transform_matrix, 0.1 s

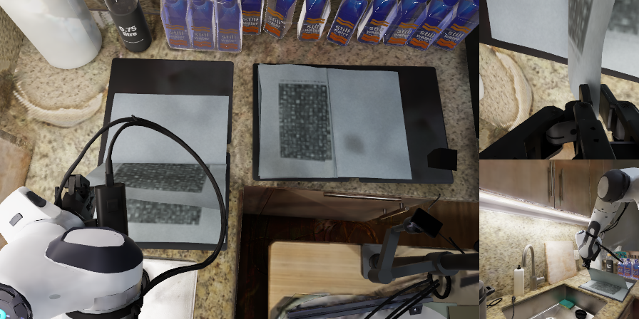R 437 494 148, 54 11 -84, -84 1 -54, 8. Camera 302 212 850, 28 -2 -96, 0 -100 2
matrix: 0.047 -0.842 0.538 0.437 -0.994 0.013 0.106 0.494 -0.096 -0.540 -0.836 0.148; gripper: 0.008

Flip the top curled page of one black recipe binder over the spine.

matrix: 0.063 -0.912 0.404 0.470 -0.990 -0.005 0.141 0.495 -0.127 -0.409 -0.904 0.171
